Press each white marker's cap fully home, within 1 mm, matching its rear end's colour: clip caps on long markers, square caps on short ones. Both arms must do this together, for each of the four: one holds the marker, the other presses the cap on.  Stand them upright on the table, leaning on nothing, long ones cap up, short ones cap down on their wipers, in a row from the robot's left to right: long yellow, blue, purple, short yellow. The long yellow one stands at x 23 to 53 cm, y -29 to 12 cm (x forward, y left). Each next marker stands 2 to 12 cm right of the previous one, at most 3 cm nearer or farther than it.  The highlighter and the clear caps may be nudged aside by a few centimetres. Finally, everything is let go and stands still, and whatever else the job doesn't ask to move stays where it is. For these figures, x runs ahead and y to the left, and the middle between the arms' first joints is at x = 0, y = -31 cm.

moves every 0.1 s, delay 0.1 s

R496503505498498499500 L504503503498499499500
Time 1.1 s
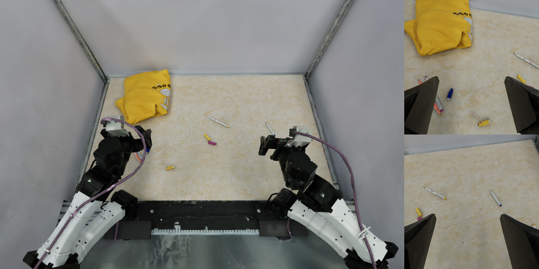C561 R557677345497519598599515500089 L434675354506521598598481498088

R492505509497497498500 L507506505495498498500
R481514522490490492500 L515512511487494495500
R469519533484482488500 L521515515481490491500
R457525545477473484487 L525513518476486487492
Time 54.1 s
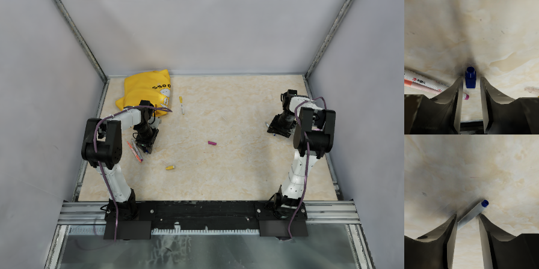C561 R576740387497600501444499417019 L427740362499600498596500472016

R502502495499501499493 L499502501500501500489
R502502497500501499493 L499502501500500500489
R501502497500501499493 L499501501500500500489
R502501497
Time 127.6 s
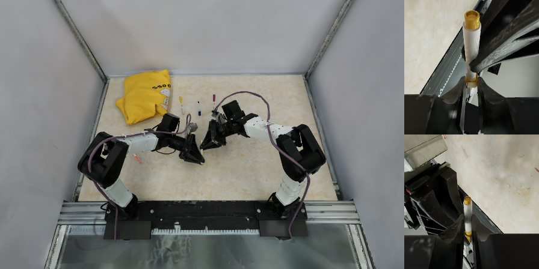C561 R490711352418558495558582499008 L494710337590537478539408503013

R499501503 L500502495501499499512
R499499503 L496499496500499500519
R499498503 L493497496500499500508
R499498503 L490495495500499500506
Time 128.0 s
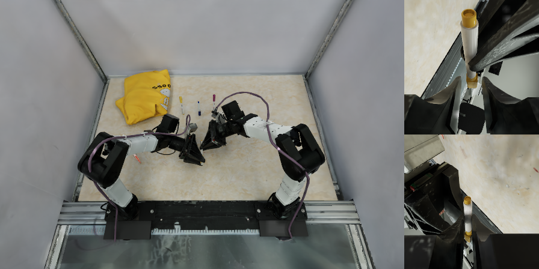C561 R490712352419558494558581498008 L493711337591537480538407502028

R499498503 L487494493
R501489505 L480491490
R502479508 L473490489
R510466523514501504493 L469487487498503500500
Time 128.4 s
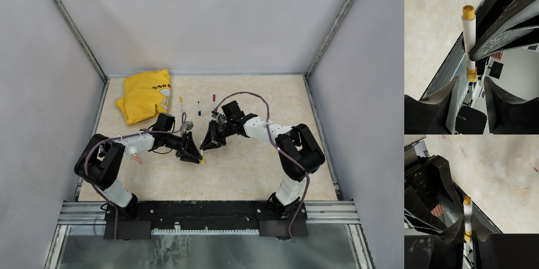C561 R490712351419558494559581497008 L489710339591538483538408501031

R517454538528501508493 L469484486497504499500
R526452551541501510493 L472481485498505497500
R531451560550502512493 L474479485498506496500
R531456564556501510493 L476478484498506496500
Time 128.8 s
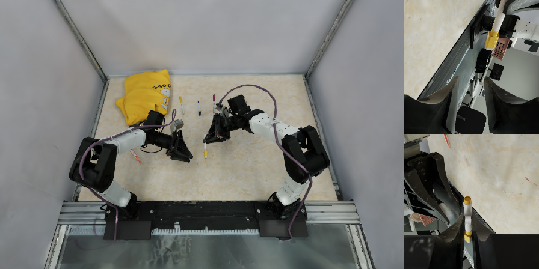C561 R495705359417555505556583510008 L480708340590540485541409502031

R531464564557501508493 L477477484498506496500
R532473562557501504493 L481478483497505496500
R532475562557502502493 L485479483496504496500
R532477564559503499493 L491482483496504496500
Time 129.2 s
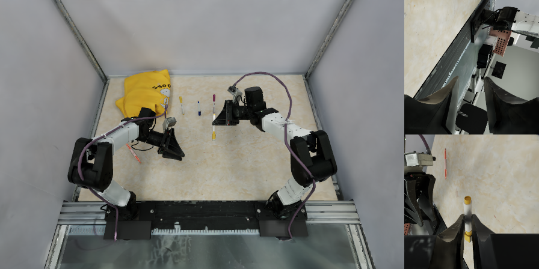C561 R505699377415542530552573544008 L472704340590540484541409500031

R533480566560505497493 L495482485496504496500
R533489567558506495493 L499484488497503496500
R535497566557508493493 L501486490497502496500
R533503562553509492493 L502489491497502496500
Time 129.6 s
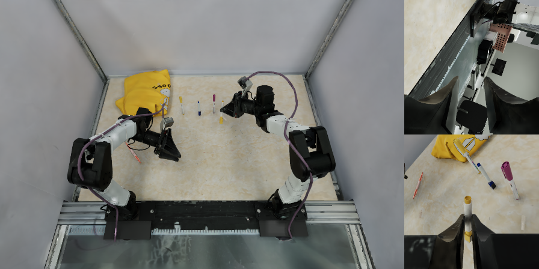C561 R514700394417525550555545570008 L470702338590540482541409500031

R531505556550509492493 L503489492497501496500
R525509546539508494493 L503489492497501496500
R522512538529506496493 L503489493497501496500
R517509527521505498493 L503490494497501496500
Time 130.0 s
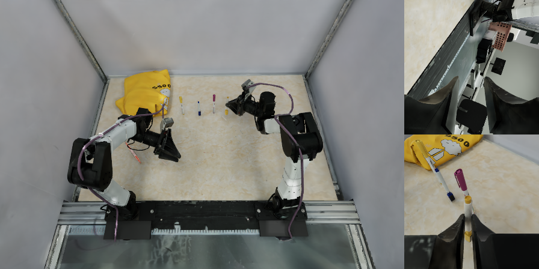C561 R520711408420512559561516578008 L470701337590540481540409501031

R513504521517504499493 L502492495498501497500
R510493517515503499493 L501495497
R508487515514503500493 L501497499
R508482514513503500493
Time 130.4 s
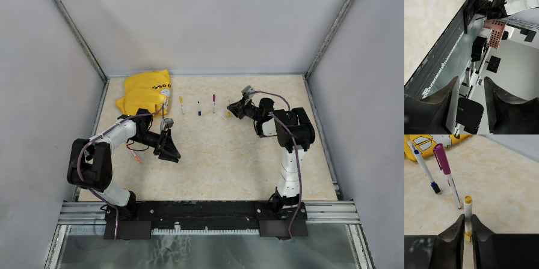C561 R522720411421510561562511578008 L470699336591536480538407503031

R508482514512503500493
R508482513510503500493
R508483512509503500493
R508483512509503500493
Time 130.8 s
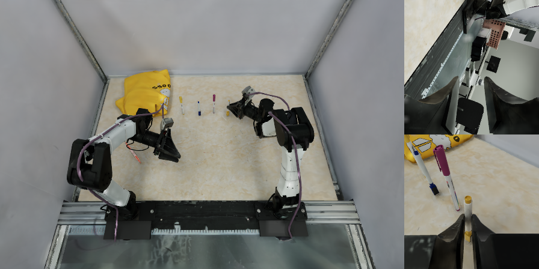C561 R522720411421508561562509578008 L470699336591536480537407503031

R508483512509503500493
R507485511508503500493
R505490508505502500493
R503496504
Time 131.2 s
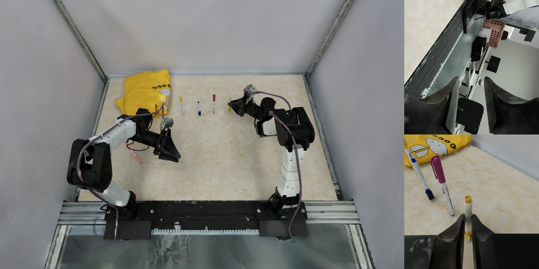C561 R524716414422504563563504578008 L470699336591536480537407503031

hold
R500502500
R500502500
R500502500
R500502500
R500502500
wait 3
R500505499
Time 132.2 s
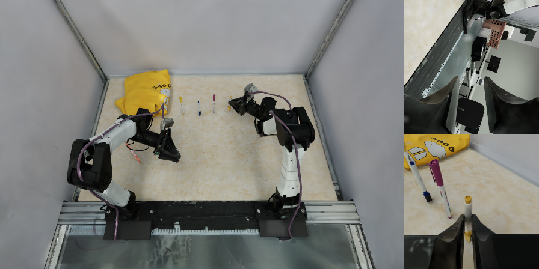C561 R524715414422503563563502578008 L470699336591536480537407502031

R499508499500500499493
R499511499
R499511499502500498493
R499509498503499498493
R498507498504499498493
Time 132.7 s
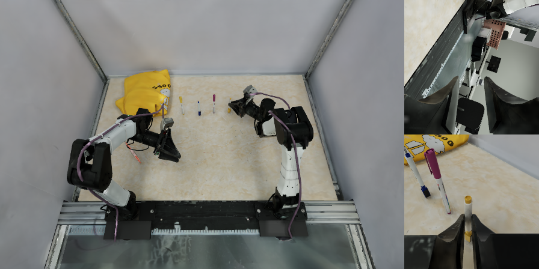C561 R524719414423505563563503577008 L470699336591536480537407502031

R498505498503499499493
R498504498503499500493
R498504497
R498504497
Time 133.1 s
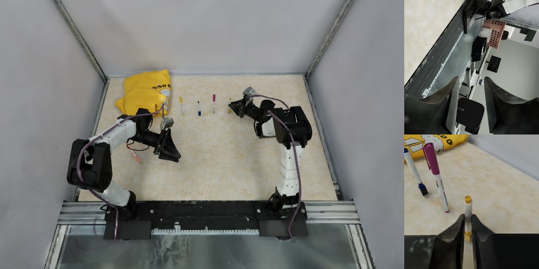C561 R524720415423503563563500577008 L470699336591536480537407502031

R498504497
R498504497
R498504497
R498504497
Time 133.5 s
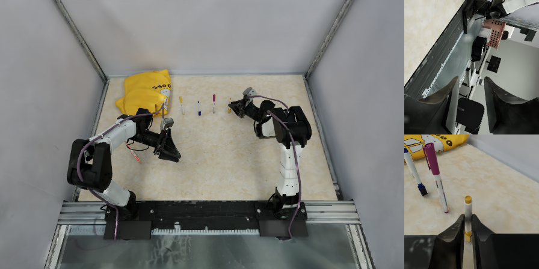C561 R524720415423502563563499577008 L470699336591536480537407502031

R498504497
R498504497
R499504497
R499503498
R500504498
R500503498
R500503498
R500503498
R500503498
R500503498
R500503498
R500503498
R500503498
R500503498
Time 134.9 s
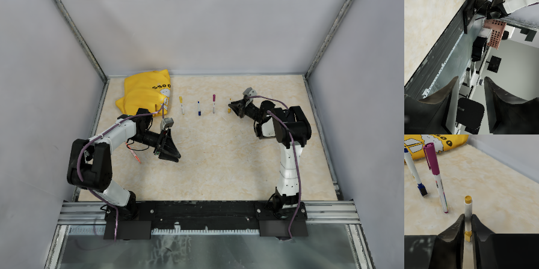C561 R524720415423502563563499577008 L470699336591536480537407502031

R500503499
R500503499
R500503499
R500503499
R500503499
R500503499498500500514
R500503499499500500508
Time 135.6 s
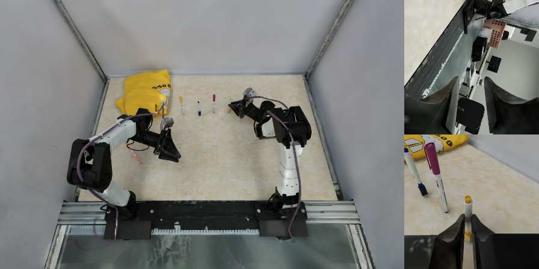C561 R524720415423502563563499577008 L470699336591536480537407502031

R500503499499500500516
R500494503503500500507
R502486503506500500509
R504484502506500500500
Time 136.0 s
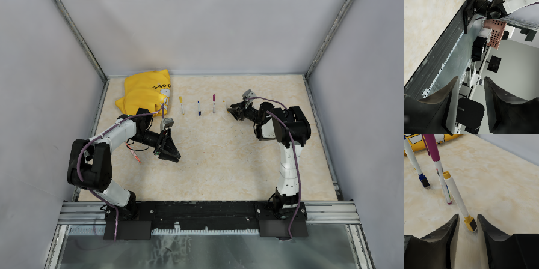C561 R525725413423507563563504577025 L470699336591536480537407502031

R509484497506500500500
R514483492506500500500
R527477482507500500500
R538467476509500501500
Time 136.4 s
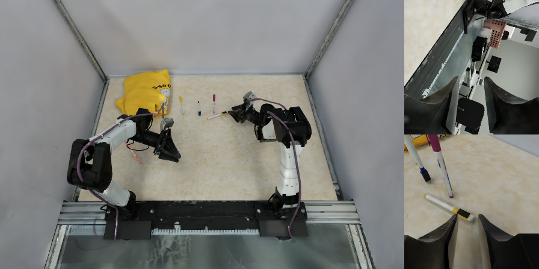C561 R526728410423510563564507577027 L470699336591536480537407502031

R536451478512499501500
R529441484514498500500
R516446490514497500500
R509459490511496500500
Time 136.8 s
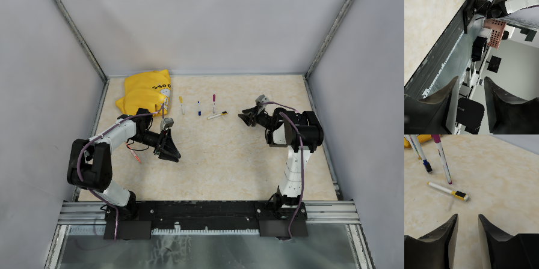C561 R538722403424508565565506575027 L470699336591536480537407502031

R505476493507497500500
R503484496505498500500
R502483499506499500500
R501482500506499500500
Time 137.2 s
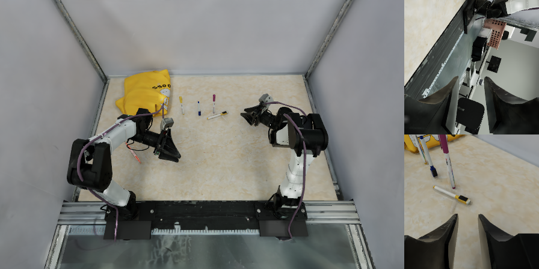C561 R539718401423506563564504577027 L470699336591536480538407502031

R501483501506499500500
R502482501506500499500
R502483501506500499500
R502485502505500500500
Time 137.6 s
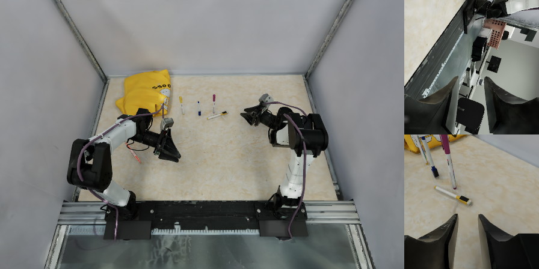C561 R539717401423505563563503577027 L470699336591536480538407502031

R501492501503500500500
hold
hold
hold
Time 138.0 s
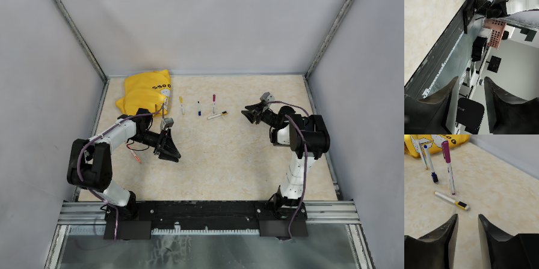C561 R540713401422503563563500578027 L470699336591536480538407502031

hold
R500502500
R500502500
R500502500
R500502500
R500502500
R500502500
R500502500
R500502500
R500502500
R500502500
hold
R500502500
R498502502496503501500
R496502503492506502500
R493502505482515505500
R491501507473522507500
R487497507467528509500
R489496509464532510500
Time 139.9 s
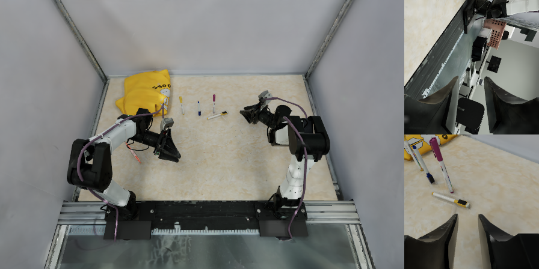C561 R537714402430511571572514568027 L470699336591536480538407502031

R493502511460536510500
R495506513458538510500
R496505514458539510500
R497504510458539510500
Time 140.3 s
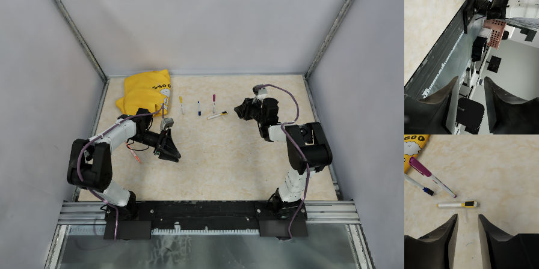C561 R532714405451533581585540535027 L470699336591536480538407502031

R497504507458539510506
R497504504458539509506
R495510501457538509505
R494521496454537509500
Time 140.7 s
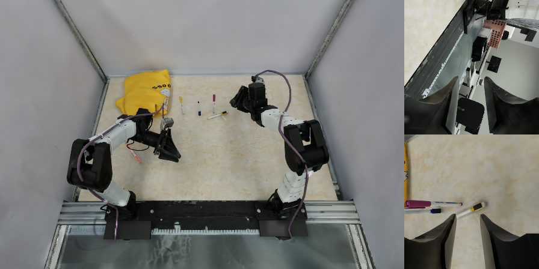C561 R528711411473557578584554490033 L470699336591536480538407502031

R494527490452537509500
R494526487452536508500
R492522485454535508500
R491520483455534507500
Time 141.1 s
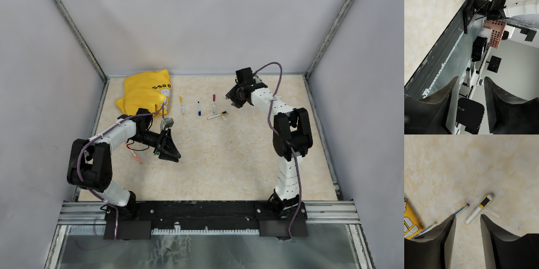C561 R525715417487582556566549443033 L470699336591536480538407502031

R492521479458531506500
R491521475460528505500
R492526472467521504500
R492528473474515503500
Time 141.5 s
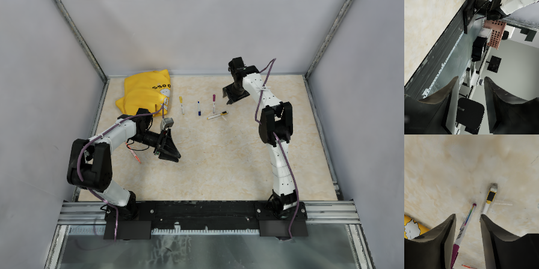C561 R521720420492595530541531414033 L470699336591536480538407502031

R494526474481509501500
R495519481488505500500
R495508488494502500500
R495500490496500500500
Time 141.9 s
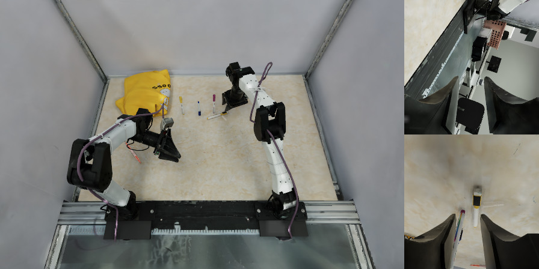C561 R521729416492599515532516407033 L470699336591536480538407502031

R496499490497500500500
R496499490497499499500
R496499490497499499500
R496498491497499499500
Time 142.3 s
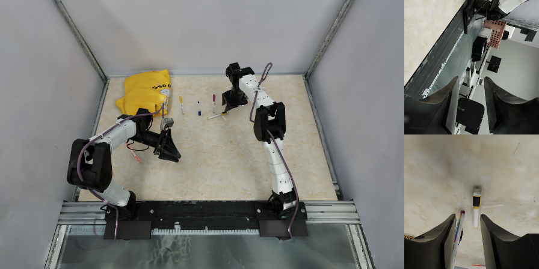C561 R521730416492599514531516406033 L470699336591536480538407502031

R497498491
R497498493
R499497496
R500497498
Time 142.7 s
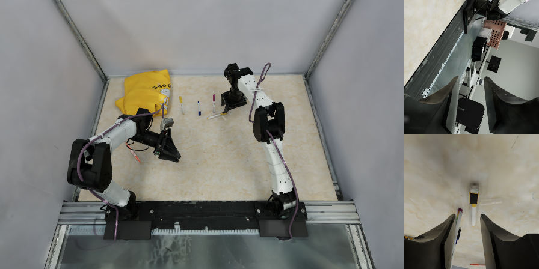C561 R519730414493599512532514406033 L470699336591536480538407502031

R501497501
R500497503
R500497504
R500498503
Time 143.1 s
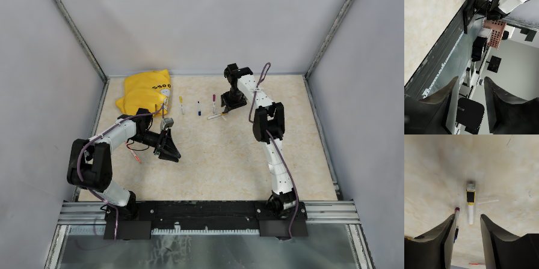C561 R519729414493599512532513406033 L470699336591536480538407502031

hold
R501503500
R501503500
R501502500
R501502500
R501502500
R501502500
R501502500
R501502500
R501502499
R501502499
R502508499500500500505
R504513498499501500505
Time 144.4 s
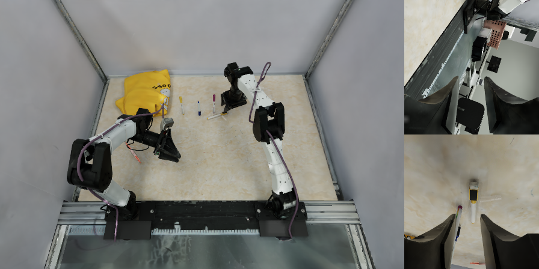C561 R519729414492599512532514406034 L470699336591536480538407502031

R504520498
R502518502
R500515505504500501500
R500513506504501501500
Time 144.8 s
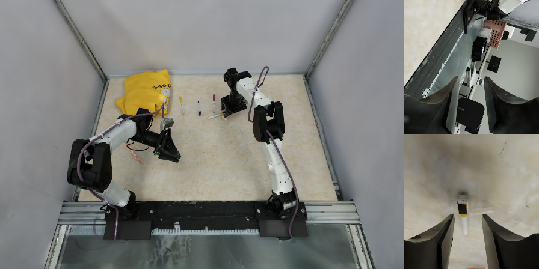C561 R520736411494599508532510406038 L470699336591536480538407502031

R500509507504501501500
R500511507504500501500
R500514507503500501500
R500517507503501501500
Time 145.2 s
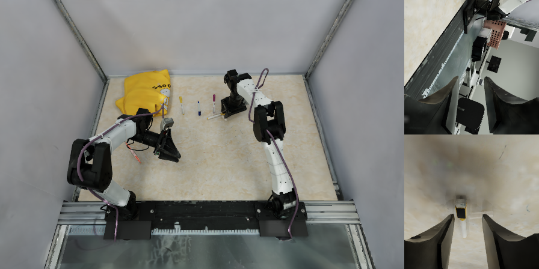C561 R520737411493599509532511406038 L470699336591536480538407502031

R500517507
R500516507
R501516507
R501516507
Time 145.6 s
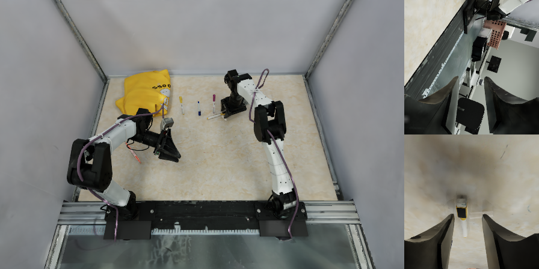C561 R520737411492599510532512406038 L470699336591536480538407502031

R501516506
R501517506
R502517505
R502516505
R502508505
R501499504
R504499507502500499492
R506499510502500499492
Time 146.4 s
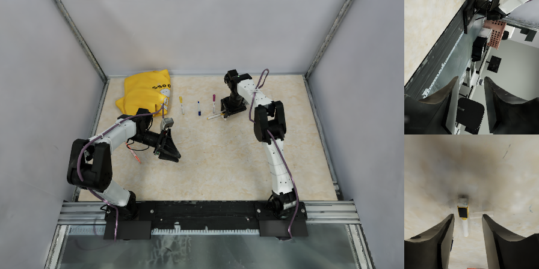C561 R519737412492599510532512406037 L470699336591536480538407502031

R507500511502500499492
R507501511
R507504508
R507505506
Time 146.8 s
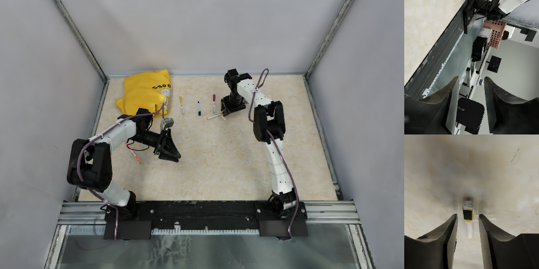C561 R519738414491599511531514406029 L470699336591536480538407502031

R506506505
R505507505
R505509504
R506511503
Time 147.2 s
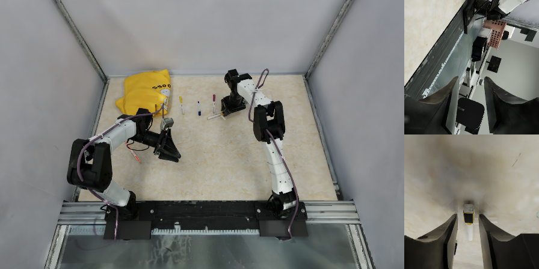C561 R520738414491599512531514406029 L470699336591536480538407502031

R506511501
R507510501
R506509501
R506508501
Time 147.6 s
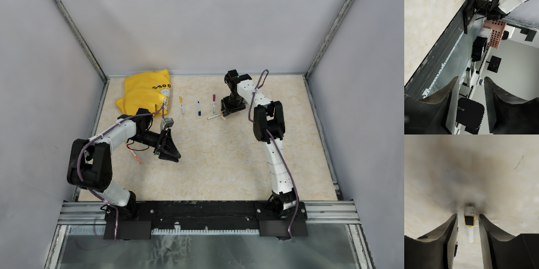C561 R519739414491599512531514406029 L470699336591536480538407502031

R506508501
R506508501
R506508501
R507508501
R507509501
R506511501
R506512501
R507512501
R506512501
R506512501
R506512501
R506512501
R506512501
R506512501
R506512501
R506512501
R506514501
R506515501
R506516501
R506517501
R506517501
R507516501
R506516501
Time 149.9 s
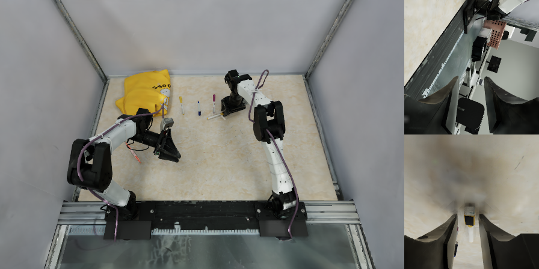C561 R519739414491599512531514406029 L470699336591536480538407502031

R506517501
R506516501
R506516501
R507516501
R507517501
R506518501
R506520501
R507520501
R506521501
R506521501
R506521501
R507521501
R507521501
R506521501
R506521501
R507521501
R506521501
R506520501500500497472
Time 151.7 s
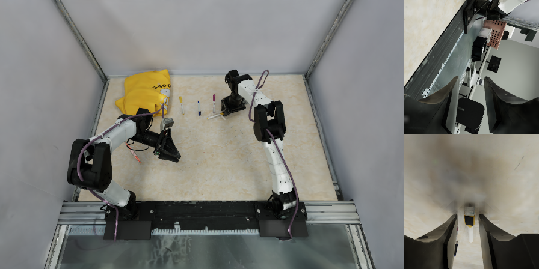C561 R520739414490599512530515406029 L470699336591536480538407502031

R506520501500500497472
R506519501499500497483
R507519500499500497488
R507518500499500497488
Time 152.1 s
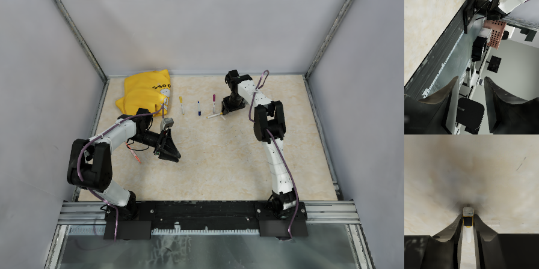C561 R519739415490599513530515406013 L470699336591536480538407502031

R507517500499500497488
R507498500499500497490
R507480499499500497490
R516478490499500497490
R524476483
R535479470
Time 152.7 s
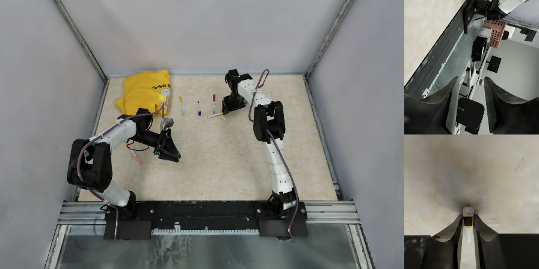C561 R521739414492599512530514406013 L470699336591536480538407502031

R544477464
R548477464504498500490
R548476469507498501490
R545477472509497501490
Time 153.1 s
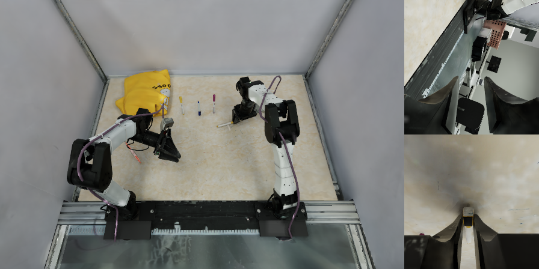C561 R534739399494600504529505404013 L470699336591536480538407502031

R542477473510497502490
R535477478510496502490
R530479482509496502490
R517490493508496503490
